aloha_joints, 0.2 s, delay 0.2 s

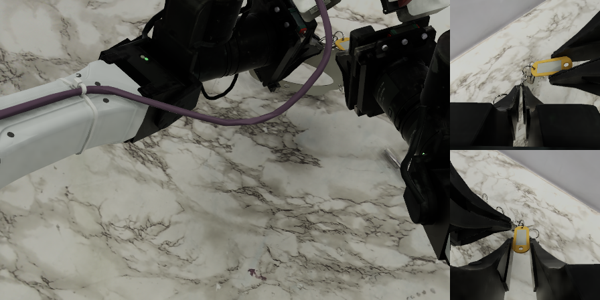R joints 26 117 88 10 -14 -6, 525 -9 172, 72 61 -32, 65 -76 0, 21. L joints -22 120 84 18 19 6, 539 41 145, 72 -63 -30, -67 -75 -2, 2. Camera 134 -4 755, 36 14 -92, 37 -93 0
[-0.387, 2.090, 1.464, 0.316, 0.333, 0.113, 0.02, 0.462, 2.047, 1.541, 0.179, -0.239, -0.097, 0.25]

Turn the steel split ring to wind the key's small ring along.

[-0.384, 2.098, 1.465, 0.318, 0.332, 0.112, 0.00, 0.416, 2.049, 1.435, 0.374, -0.379, 0.113, 0.00]
